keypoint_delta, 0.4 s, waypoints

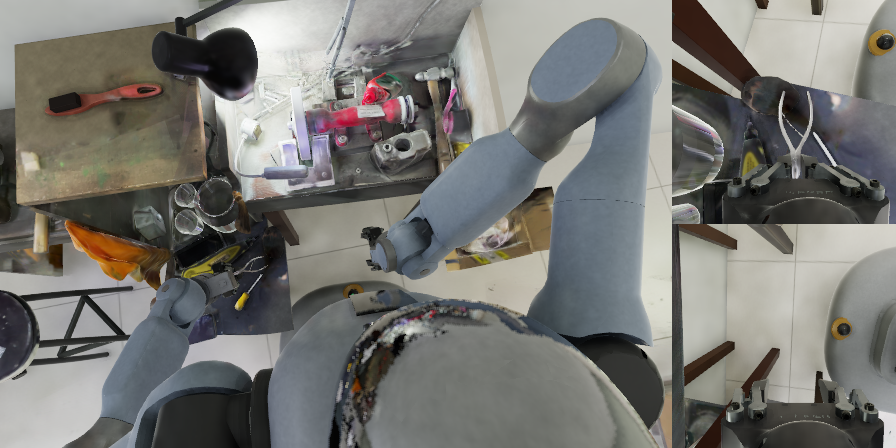R 72 959 124, -21 97 13, 22 17 -96, 55. L -272 1126 81, 18 94 28, 38 20 -91, 12. Camera 1249, 0 98 19, 100 0 0

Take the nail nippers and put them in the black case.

R500500499501499503503500494 L403531530463502510471505488
